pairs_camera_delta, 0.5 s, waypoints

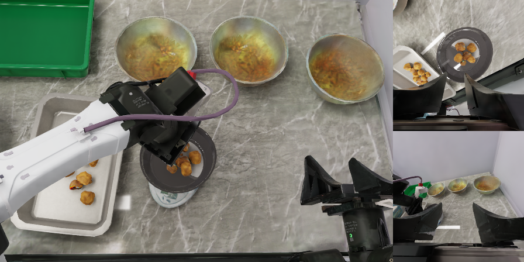R 228 52 618, -6 -93 35, 95 6 32, 82. L -66 33 763, 15 13 98, 81 55 -20, 45. Camera 848, 8 -37 -93

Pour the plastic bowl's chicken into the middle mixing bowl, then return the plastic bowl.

R: position x=-90 y=-44 z=+67 rotation rx=-20.9 ry=-0.2 rz=-34.5 grip=-51 | L: position x=-141 y=+70 z=-2 rotation rx=-5.7 ry=-15.2 rz=-23.1 grip=+1
